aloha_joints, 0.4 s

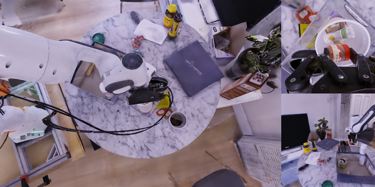R joints 1 26 -13 -119 -5 152 -76, 600 -138 148, 8 -17 -98, -93 33 -13, 55. Camera 500 -288 942, 10 20 -98, 90 -44 0
[0.026, 0.453, -0.219, -2.082, -0.088, 2.656, -1.323, 0.62]

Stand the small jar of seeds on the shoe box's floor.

[0.044, 0.386, -0.234, -2.109, -0.111, 2.595, -1.311, 0.16]
